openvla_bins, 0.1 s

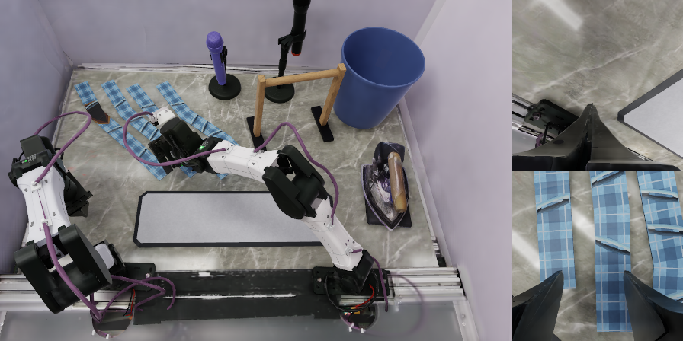R -250 -49 1078, -59 -19 79, 71 -59 39, 66. L -442 103 931, -17 34 92, 72 -60 36, 0. Camera 980, 6 -49 -87

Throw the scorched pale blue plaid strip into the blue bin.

124 130 129 128 128 127 191 128 128 128 129 128 127 0
